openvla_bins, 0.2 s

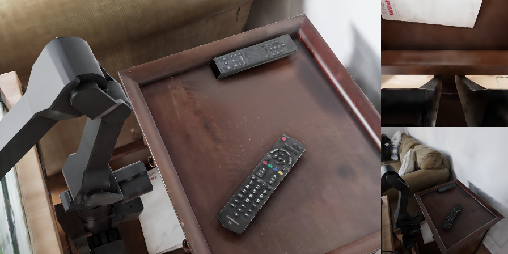R -177 214 945, -5 54 84, 37 79 -49, 20. Camera 1013, 0 -53 -85

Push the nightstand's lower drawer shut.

137 125 130 133 138 121 59
